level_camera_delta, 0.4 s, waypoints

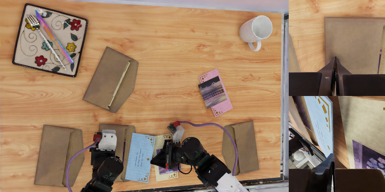R 191 826 -261, -71 71 -1, 70 70 -9, 1. L 5 829 -195, 5 80 59, 100 0 -8, 0. Camera 857, 18 98 -3, 98 -18 0

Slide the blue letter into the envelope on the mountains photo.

R486494520508502505499 L499512490496500500500
